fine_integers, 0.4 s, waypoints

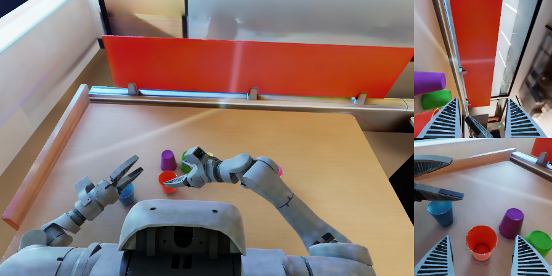R 469 90 151, 38 66 -64, 87 -49 1, 106. L 473 233 188, 78 -62 10, -14 -1 99, 79. Camera -84 -17 959, 68 0 -74, 3 -100 3
46904,9025,15089,-21749,-12744,-10180,10610,47294,23291,18810,13979,5933,7984,7930

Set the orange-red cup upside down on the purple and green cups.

46040,8494,11827,-21793,-12721,-10158,10770,47326,23308,18667,13999,5987,8045,7908
